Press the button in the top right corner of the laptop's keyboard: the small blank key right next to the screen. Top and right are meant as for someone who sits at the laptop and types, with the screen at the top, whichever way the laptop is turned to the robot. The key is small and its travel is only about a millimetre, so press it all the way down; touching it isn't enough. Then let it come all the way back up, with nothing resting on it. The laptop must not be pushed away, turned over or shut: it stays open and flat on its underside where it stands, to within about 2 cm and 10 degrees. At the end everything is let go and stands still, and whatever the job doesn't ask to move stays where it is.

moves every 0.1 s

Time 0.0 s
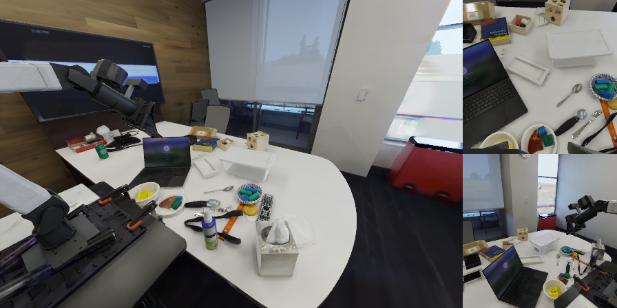C527 R417546394541565564584500446074

R500504503500499500460
R499507507500498500460
R499518516499497500460
R497529523498495500461
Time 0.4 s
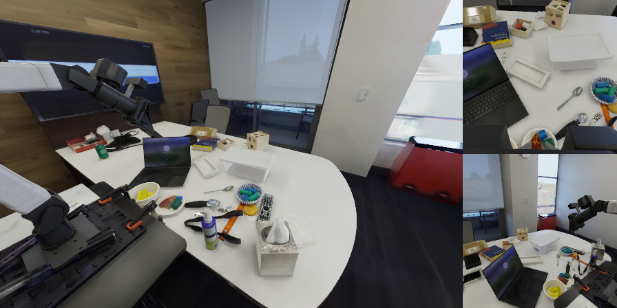C527 R418545397541563566585500447010

R495547533497492501483
R495559538495491502500
R495565545495489501500
R495565551497487501500
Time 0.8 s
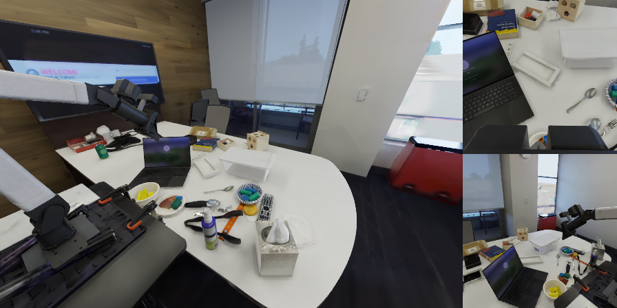C527 R417559406536567566588500452000

R494566557499486500500
R493568560500485500500
R492571562500484499500
R491571563500484499500
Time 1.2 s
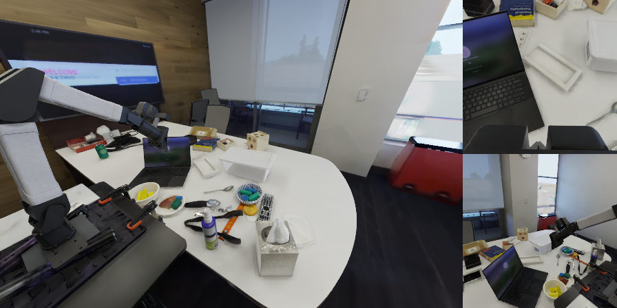C527 R415581423526570567593500464000

R492566564501484499500
R493559568503484499500
R494553566505484499500
R493554562504484499500
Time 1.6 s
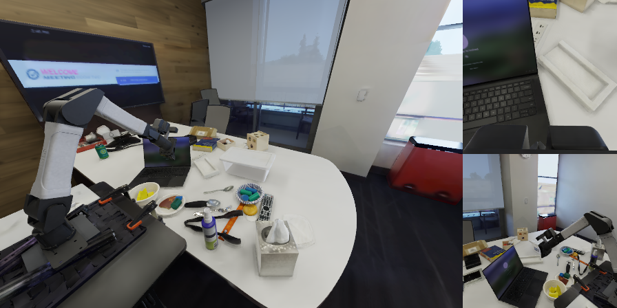C527 R414605444515571569598500480000

R491554553502485499500
R490554547500486500500
R489549537499487500500
R489544531498489501500
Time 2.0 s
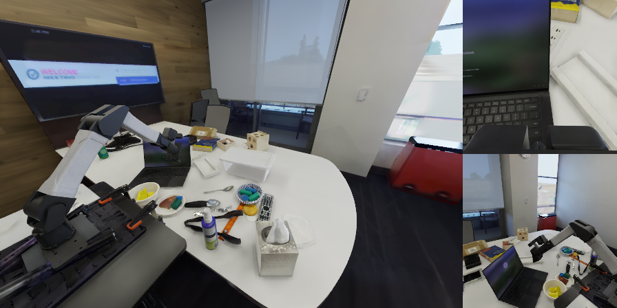C527 R414619460507569572600499491000

R490536519497491501500
R490531511496493501500
R489526499495494502500
R489524494494496502500
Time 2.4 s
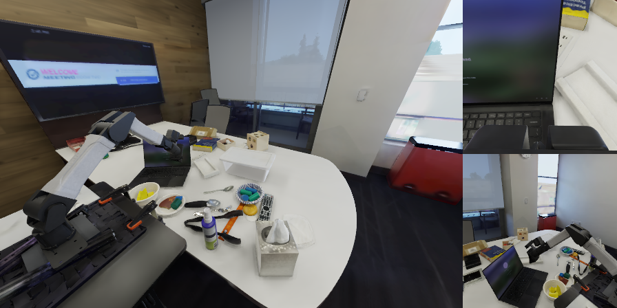C527 R414623466504567574600498496000

R489523490494497502500
R490523490494497502500
R490523490494497502500
R490523490494497502500
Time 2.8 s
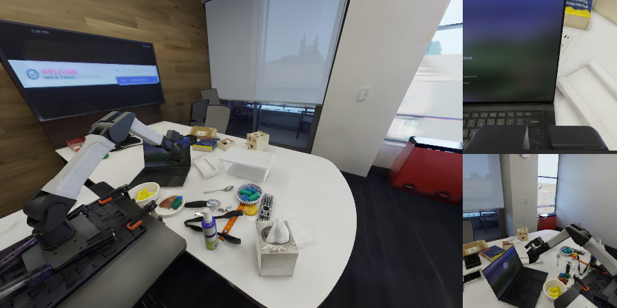C527 R413624466503568573600498497000

R491521491494498502500
R493515492495499502500
R497507496
hold
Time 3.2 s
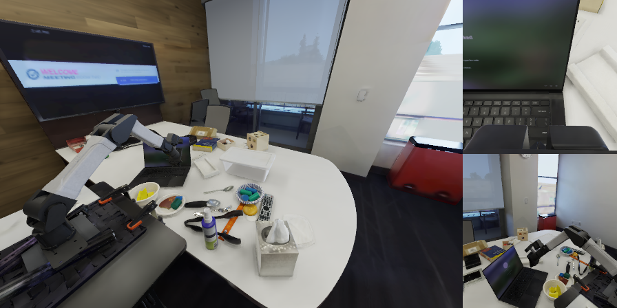C527 R410629463501572569600500499000

R503496503
R503495503
R503496502
R502497501
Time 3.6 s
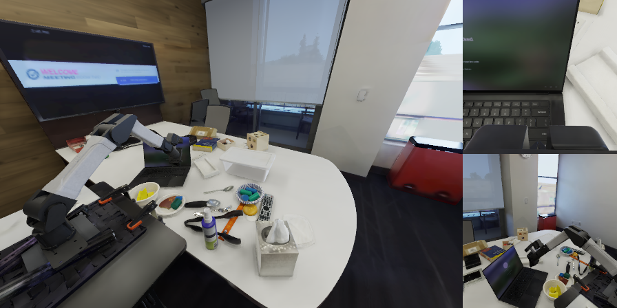C527 R410629464501572569600500499000

R502497501
R502497501
R502498501
R502498501
R501498501
R501499505
R502501509
R504506516
R504515519
R503525519497500500500
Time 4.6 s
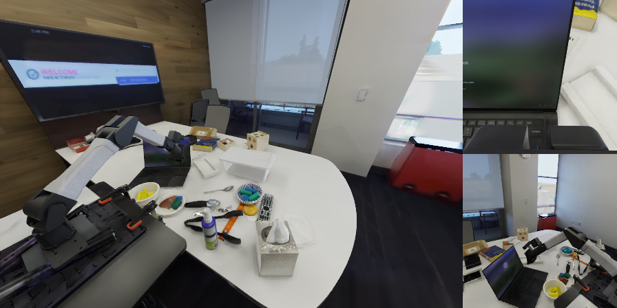C527 R413626472502568574600498499000

R501532517495500501500
R500532515494500501500
R499530515493500501500
R497525509493500501500
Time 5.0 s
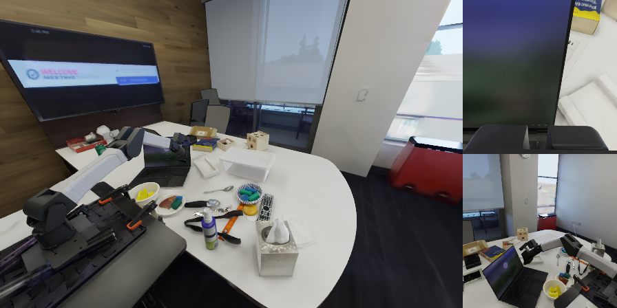C527 R416632481502567574600498499000

R495521504493500501500
R493520494492501501500
R493519490493501501500
R493519488493501501500
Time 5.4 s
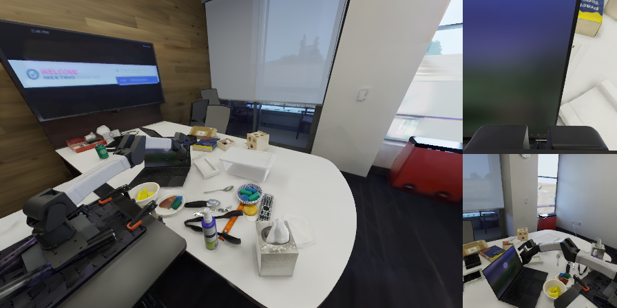C527 R416633484502568573600498499000

R494517490494501501500
R494515491495501501500
R495514492495501500500
R495513493496500501500
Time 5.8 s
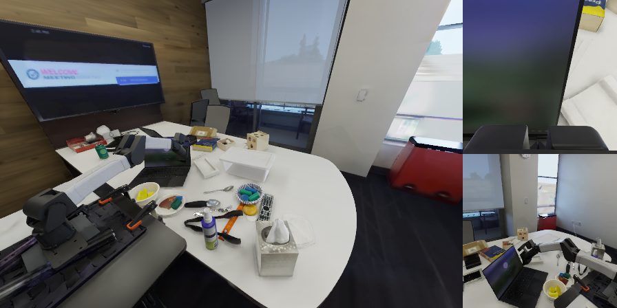C527 R415634482502570572600498499000

R496512494497500501500
R498510495
R499508496
R500504499
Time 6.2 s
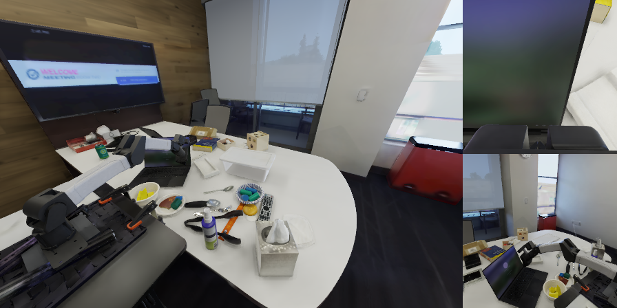C527 R414637481501572570600499499000

hold
R501498502
R502497502
R502497502
R501497502
R502497502
R501497502
R501497502
R501497502
R499500501
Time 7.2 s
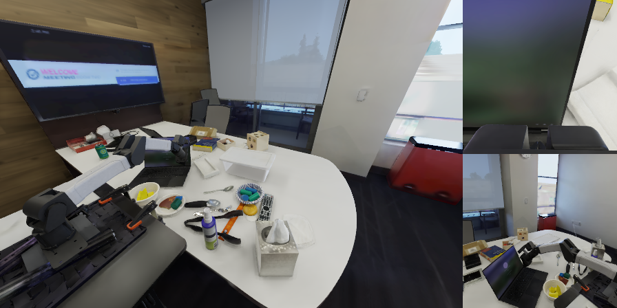C527 R414638481501572569600499499000

R497504499500500500500
R497507497498500500500
R497506498
R497506499
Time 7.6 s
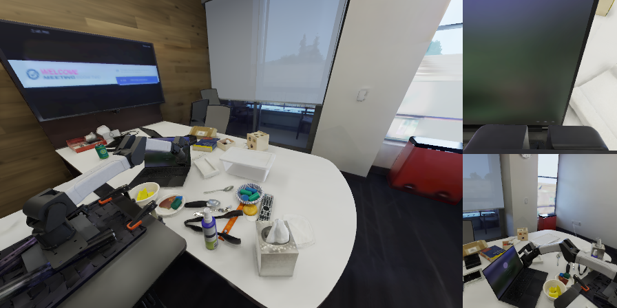C527 R414640480501573569600500499000

R497510497498500500500
R496515495
R496519493496500501500
R496516495497500501500
R496511496
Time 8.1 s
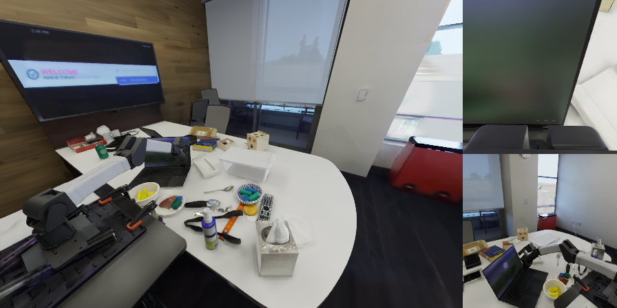C527 R414642479501573569600500499000

R496511495497500501500
R496511495497500500500
R496511495497500500500
R496511495497500501500
R496511495497500501500
R496510495
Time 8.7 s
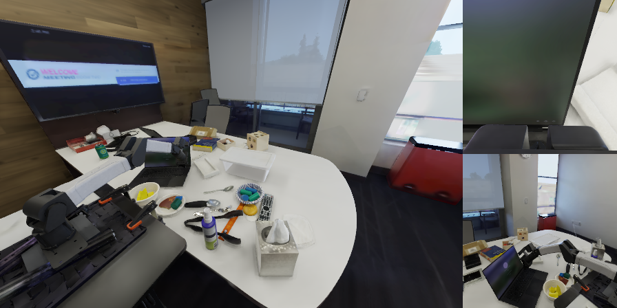C527 R414642480501573569600500499000

R496511494
R497511494
R496510494
R497510494
R497510494
R497503497498500500500
R498497500500500500500
R499488503501500499500
R500480506502500499500
R500465504
R500448502
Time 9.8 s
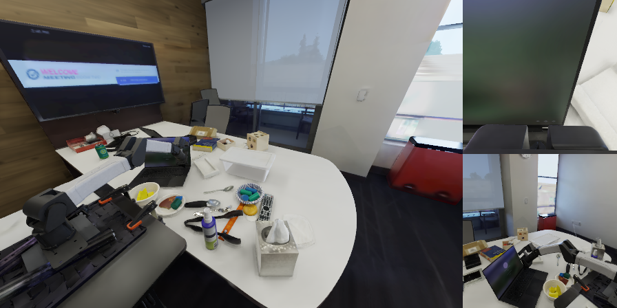C527 R413642479502573568600500498000

R500437494502500499540
R500425490503499499540
R504426498506500499540
R510429515511500497540
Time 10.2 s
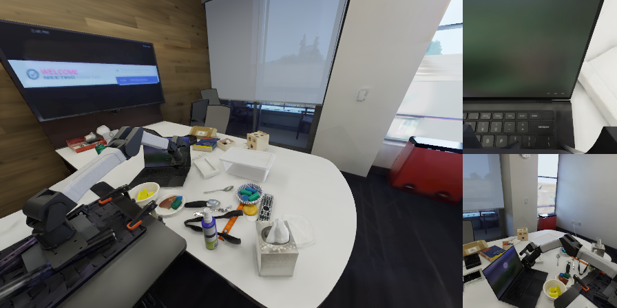C527 R410638470499579561600502499052

R512429518514500496527
R511432510512500497516
R511433511512500497500
R514432521515500496500
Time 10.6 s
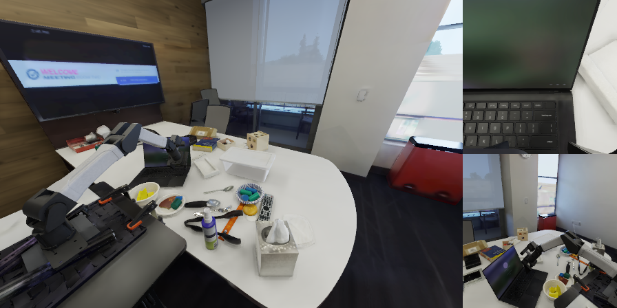C527 R409636467499581559600503499074

R515433527516500496500
R515437526515500496500
R514439524515500496500
R514439524514500496500
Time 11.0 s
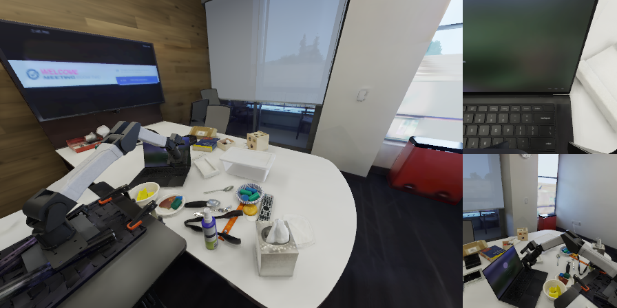C527 R409634468499579561600502499074

R512442523514500497500
R511450521512500497500
R508463515509499498500
R503481507504499499500
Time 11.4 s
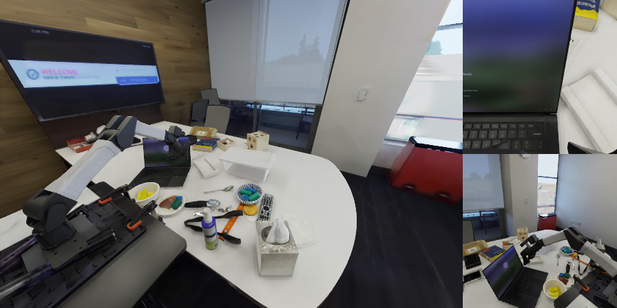C527 R413620474502572570600499498074

R499496501
R497505498
R497506497
R498506497
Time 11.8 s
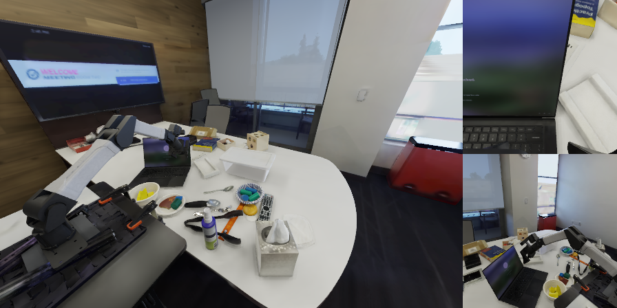C527 R413618474502571571600499499074

R498507497
R499508496
R499508496
R499509496
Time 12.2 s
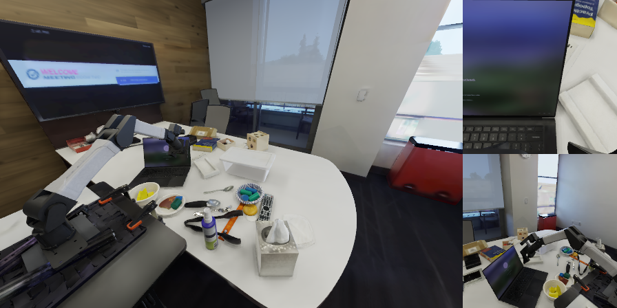C527 R413618474501571570600499499074

R499508497
R499508498
R500507498
R500507498
R500506499
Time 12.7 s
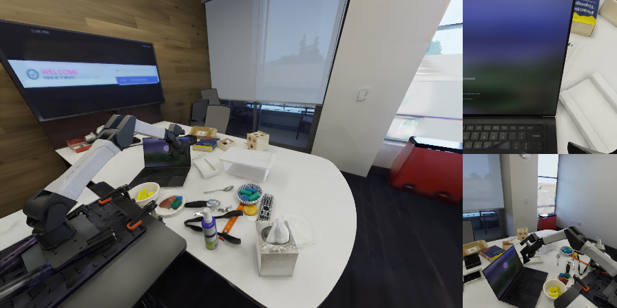C527 R413618474501571570600499499074

R499506499
R500505499
hold
hold
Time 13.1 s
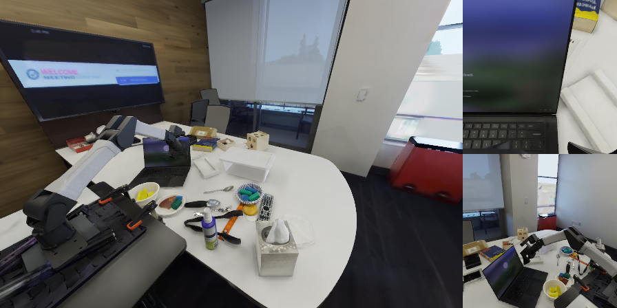C527 R413620473501572569600500499074

R500498501
R500498501
R500498501
R501498501
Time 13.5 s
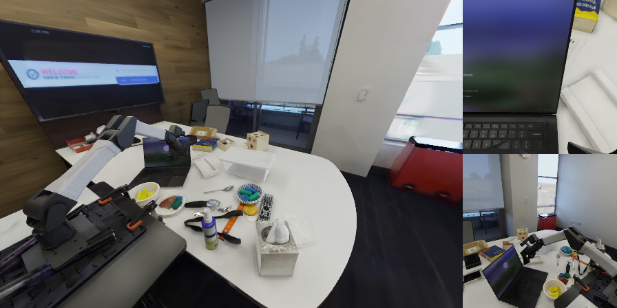C527 R413620473501572569600500499074

R501498501
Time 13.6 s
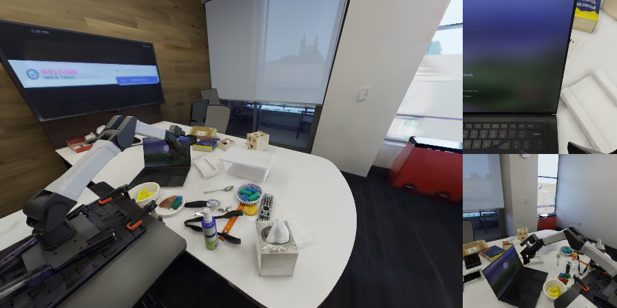C527 R413620473501572569600500499074

done
